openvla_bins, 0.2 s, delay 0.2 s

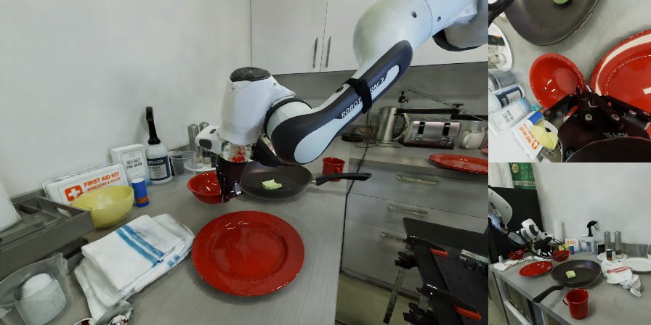R -57 98 553, -20 75 63, 46 64 -62, 8. Camera 356, -1 -94 -34

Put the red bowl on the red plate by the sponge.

128 128 128 128 128 128 1
